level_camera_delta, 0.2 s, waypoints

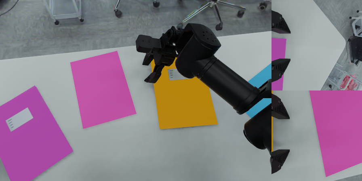R 45 750 401, -37 93 -3, -8 -1 100, 72. L -576 731 212, -22 74 63, 79 -25 57, 60. Camera 770, 0 92 39, 100 0 0

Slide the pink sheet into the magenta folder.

R500507499500500500499 L500500500500500500499
